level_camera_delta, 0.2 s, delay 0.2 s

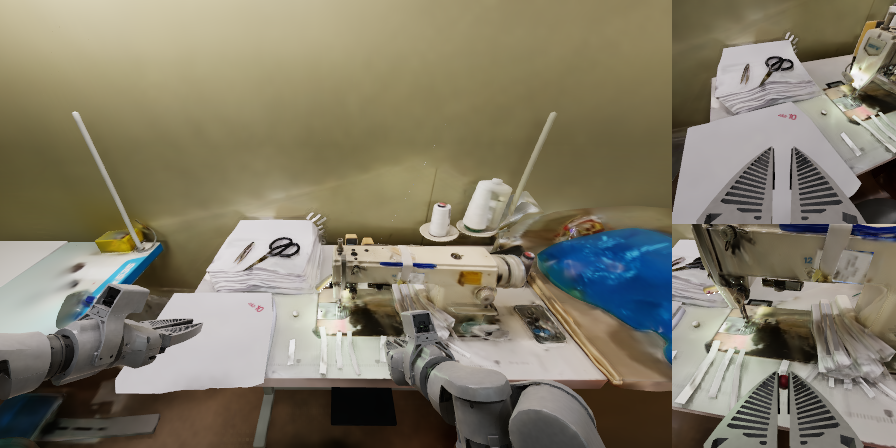R 132 582 393, -11 69 72, 99 0 14, 12. L -325 511 392, 27 67 70, 93 0 -36, 21. Base. Camera 664, 0 53 85, 100 1 0

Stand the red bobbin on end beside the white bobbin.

R387501497501484500496 L500500500500500500501 B500500500
